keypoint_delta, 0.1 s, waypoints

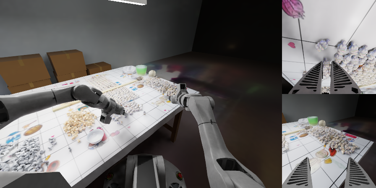R 244 465 746, -2 47 88, 100 2 1, 119. L -109 537 623, 35 76 54, -84 0 54, 26. Base. Camera 558, 0 51 86, 100 0 0

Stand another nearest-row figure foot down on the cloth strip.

R500500500496500500505500500 L500500500508500495492500505 B500500500
